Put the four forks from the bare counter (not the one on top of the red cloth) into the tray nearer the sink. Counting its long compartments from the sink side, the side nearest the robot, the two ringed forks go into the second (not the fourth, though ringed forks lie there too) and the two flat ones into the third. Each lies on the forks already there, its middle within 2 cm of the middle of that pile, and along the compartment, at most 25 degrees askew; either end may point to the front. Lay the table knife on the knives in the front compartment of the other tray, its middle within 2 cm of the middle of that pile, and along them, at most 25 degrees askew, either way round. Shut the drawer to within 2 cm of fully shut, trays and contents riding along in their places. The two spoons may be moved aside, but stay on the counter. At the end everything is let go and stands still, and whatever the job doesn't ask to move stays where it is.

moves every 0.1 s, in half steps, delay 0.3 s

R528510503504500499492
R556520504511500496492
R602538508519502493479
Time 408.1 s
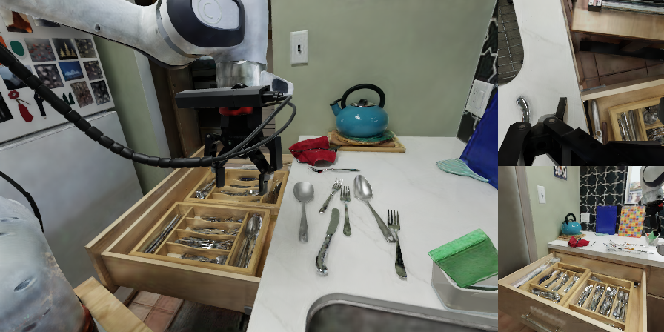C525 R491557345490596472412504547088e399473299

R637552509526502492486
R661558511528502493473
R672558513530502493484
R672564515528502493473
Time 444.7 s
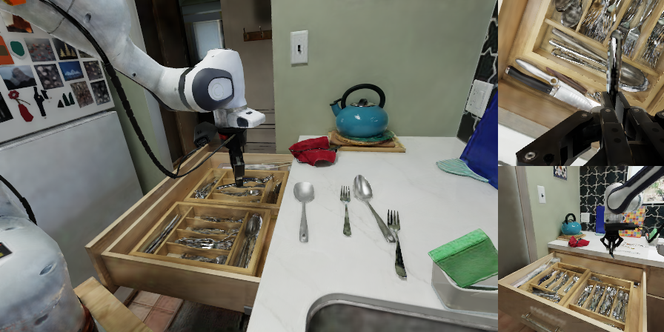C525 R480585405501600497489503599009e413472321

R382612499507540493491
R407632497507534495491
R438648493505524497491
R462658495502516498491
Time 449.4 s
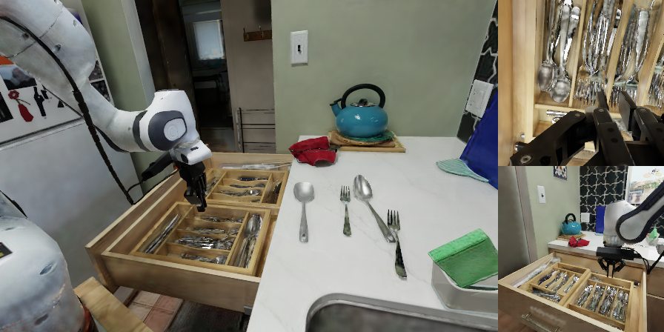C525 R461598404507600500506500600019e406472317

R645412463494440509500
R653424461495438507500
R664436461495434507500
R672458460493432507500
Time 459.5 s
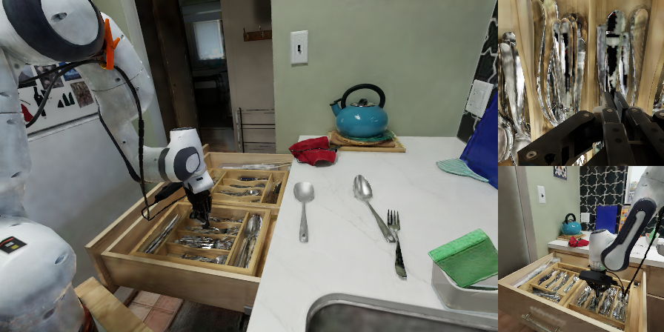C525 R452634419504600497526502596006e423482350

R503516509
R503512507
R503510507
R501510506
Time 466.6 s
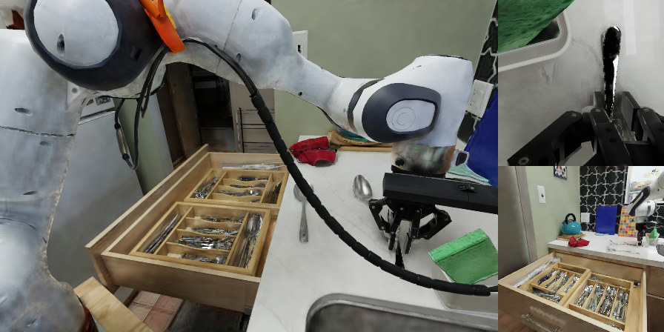C525 R568593343493599491409497541024e457493336

R498504500500500498489
R496504501500502498491
R494504501500502500491
R494504501500500500491
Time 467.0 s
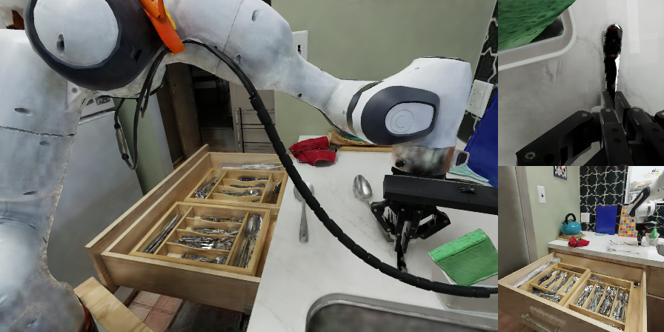C525 R570594343495600492409499540009e457493336

R494504501
R494504501
R494504501
R496504499
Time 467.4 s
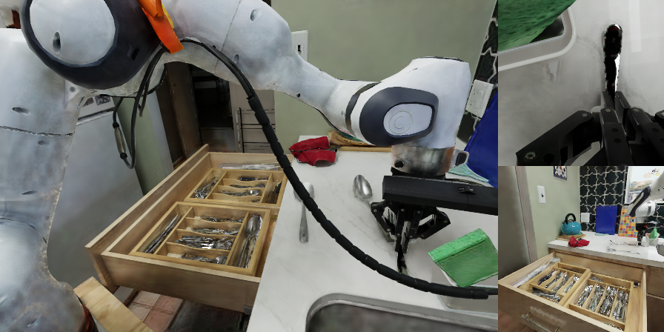C525 R570594343496600492409500541009e457493336

R496482499
R496462499
R496440497
R498420498
R501426496
R503440494
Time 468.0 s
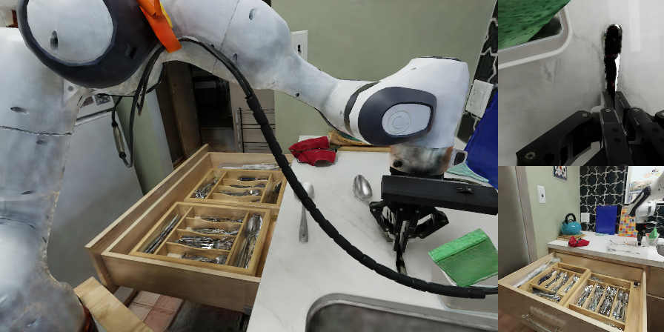C525 R569593344496600493408499540009e456492336

R505458493
R507470493
R507476493
R507476493
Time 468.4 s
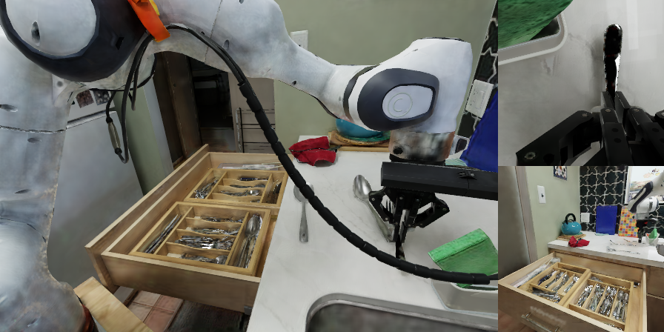C525 R568587344496600494408499540009e454490334

R509476494
R509482496
R509490496
R507498495
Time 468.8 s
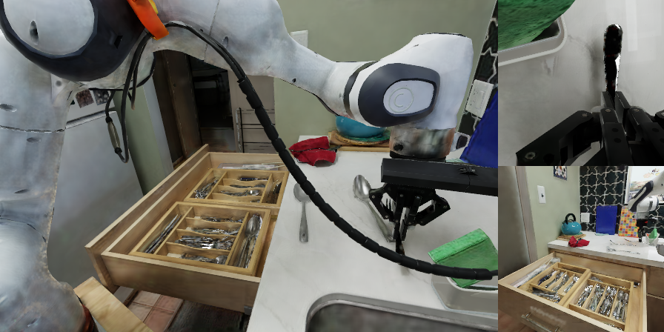C525 R568585344496600493408499540009e454490334

R505504495
R503508496
R502508498
R504506501
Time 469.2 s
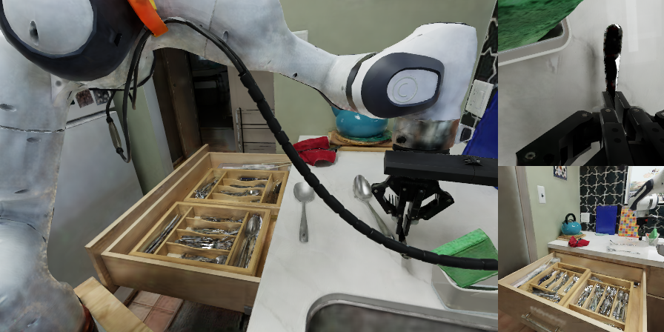C525 R568583344496600492409499541009e454490334

R504502503
hold
hold
hold
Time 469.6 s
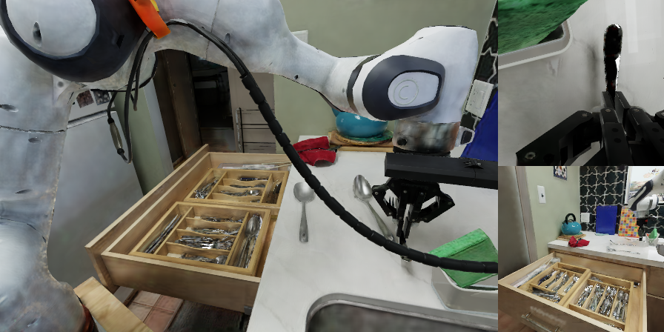C525 R569584343495600492409499541009e454490335

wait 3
R474492518500510498491
R449482533502518498491
R405470562503530496491
R366458579503540496491
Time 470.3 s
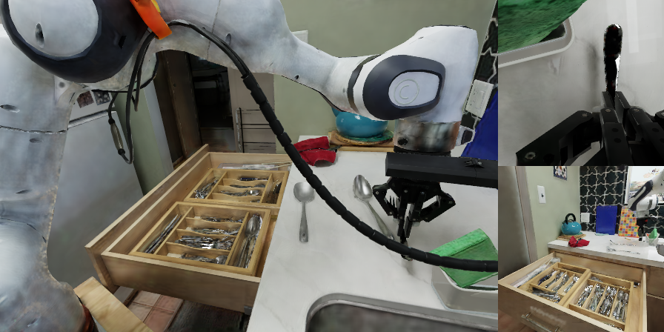C525 R569584344496600491409500541009e453490335

R335458592503546496491
R320466593505548495491
R315486590505550495491
R316504587505550493491
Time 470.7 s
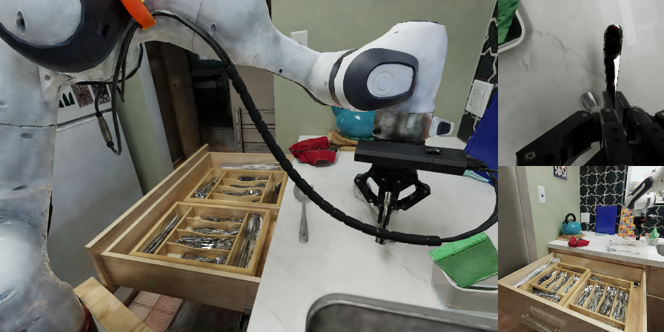C525 R558579355495600491418501558009e446485334

R316518587505550493491
R317526589505550493491
R320530587505550493491
R324530586505550493491
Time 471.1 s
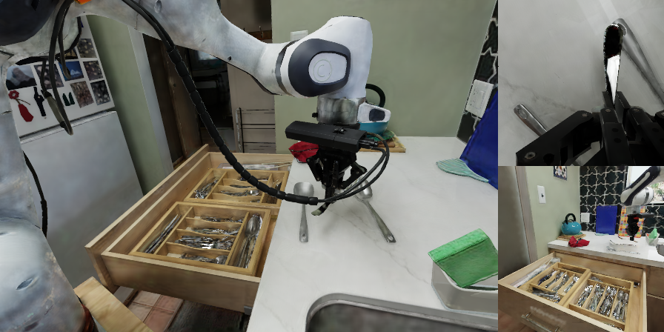C525 R534577370494600493436502577009e432477329

R326528584505548493491
R329528583505550493491
R330526583505550493491
R333526581505550495491
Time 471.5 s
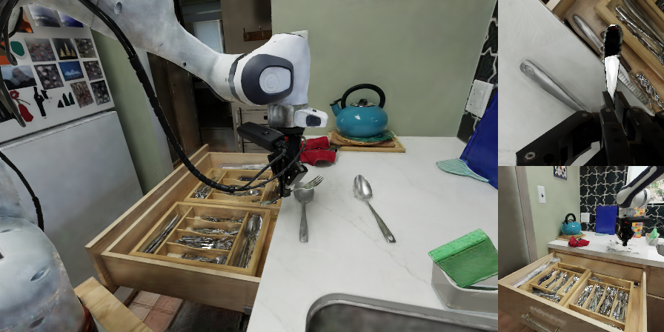C525 R511581385494600495459502591009e422474324

R335528580505550495491
R337528582505552495491
R339536583507552497491
R341544581507550497491
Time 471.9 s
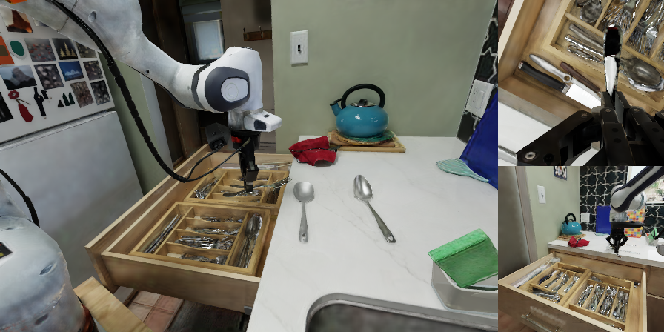C525 R487585400495600496484503599009e416472321

R355570571506546499491
R369592562506542499491
R398624547506534501491
R423646535504528503491
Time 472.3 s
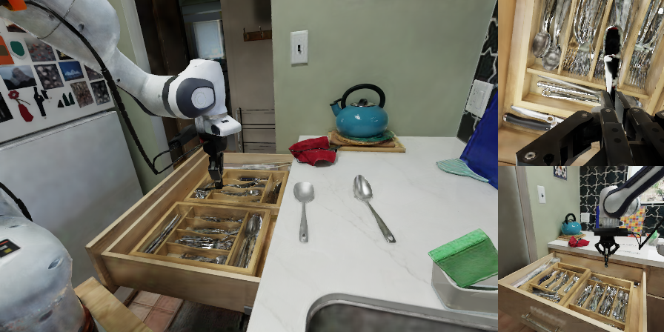C525 R465590414497600498509502600009e413472324

R452662518502518502491
R470666509502512502491
R481656503502508502491
R484642499
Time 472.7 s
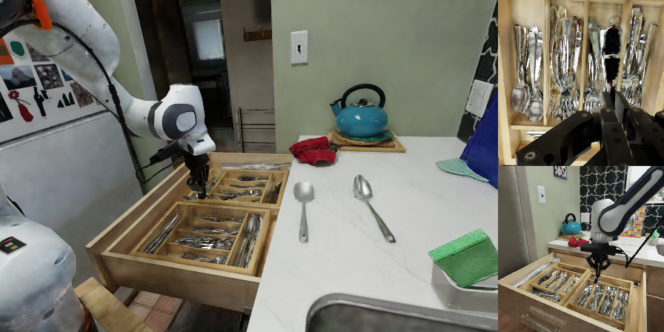C525 R452608421497600501523500597009e415475333

R486608499
R486578499
R487552502
R489540506
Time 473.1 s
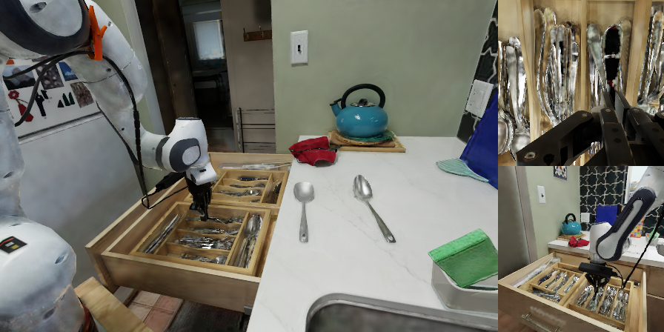C525 R451630421497600500525501597009e421480346

R489524506
R489516504
R487510502
R487508502
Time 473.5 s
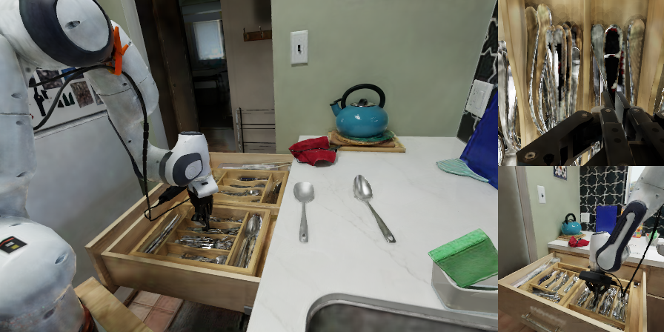C525 R451637421497600500526501597009e424483352

R488506500
R488506500
R491504496
R493502495
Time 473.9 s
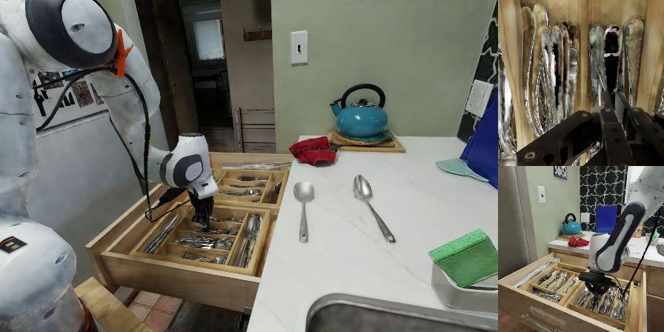C525 R451638422497600501526500597009e424484353

R495498495500500500514
R497496495500500500510
R498494498500500500510
R498494498
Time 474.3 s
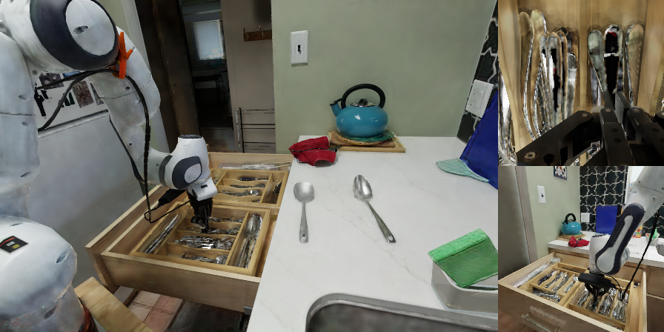C525 R450639422496600501526500596009e424484354

R498494498
R498494498
R500494498
R500494498
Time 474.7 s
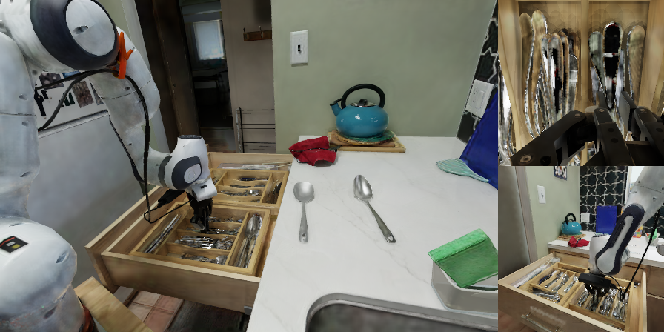C525 R450639422496600501526500596019e424484354

R500496498
R501496496
R500498498
hold
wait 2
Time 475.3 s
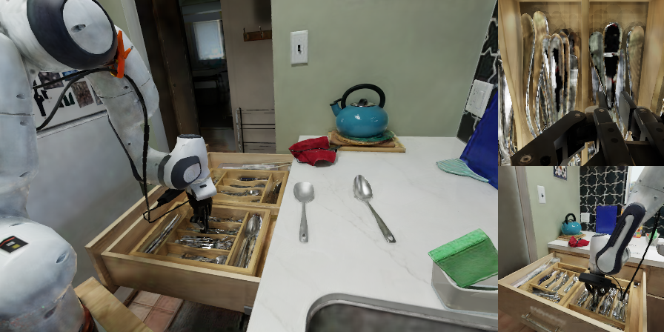C525 R450638421496600501526500596019e424484353

hold
R500472498
R500444498498500498500
R498394500497500495500
R496356499497500493500
R474338509496498487500
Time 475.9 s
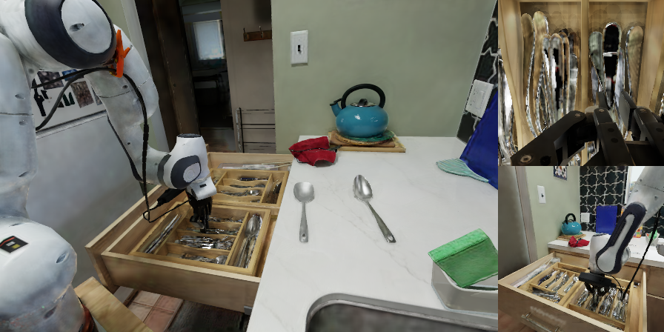C525 R450636422497600502526499596019e422482350

R454334518495498483500
R420366536492498478500
R395398554492500476500
R377434571490500476500
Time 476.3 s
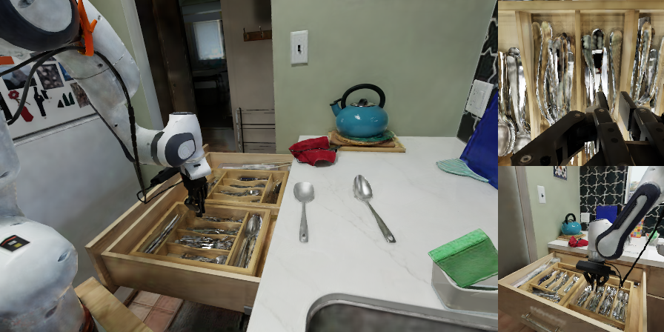C525 R447615424500600501527499596019e416477340

R373456583490500476500
R376468589490502476500
R379474596491502474500
R380478602489502474500
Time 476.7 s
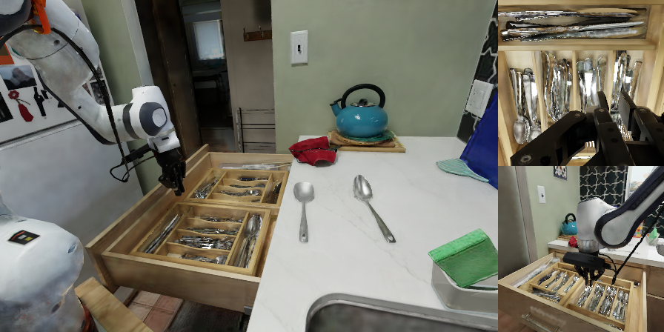C525 R427600432511599498526499597019e409474333

R379480608488502476500
R378490612490502476500
R379500616491504474500
R411546600490504476500
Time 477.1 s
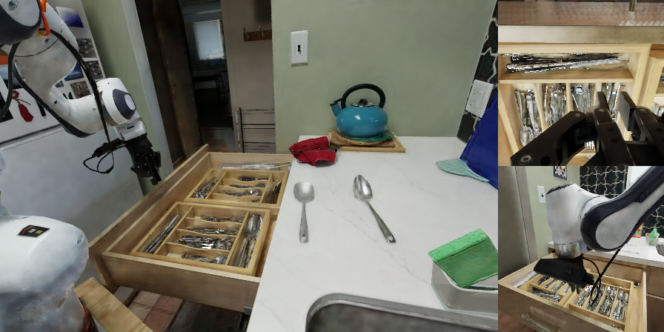C525 R406594442524597495526499597019e405476340

R440588583490504478500
R483622558491504484500
R513634541492502486500
R529626532496502489500
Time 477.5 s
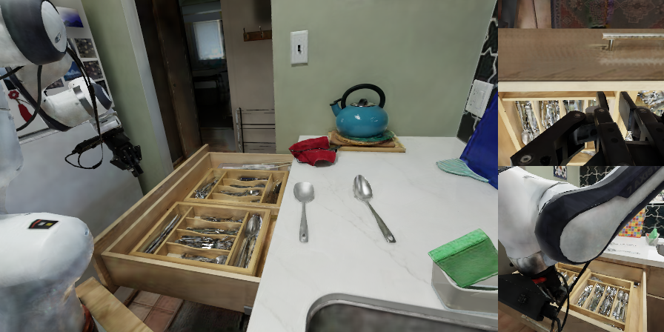C525 R388595453534594492526499596019e402483354

R529612530499500492500
R519576530501500494500
R509544530
R503522531
